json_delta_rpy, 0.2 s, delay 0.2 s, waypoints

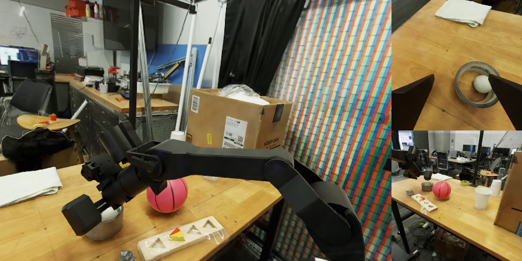R 538 239 84, 65 30 -70, 42 -91 0, 86. Camera 109 368 412, 68 -67 -29, -67 -73 11

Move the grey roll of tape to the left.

{"arm": {"position": {"x": 3.4, "y": 3.7, "z": -15.0}, "rotation": {"roll": 0.1, "pitch": -0.4, "yaw": -0.7}, "grip": 0.85}}
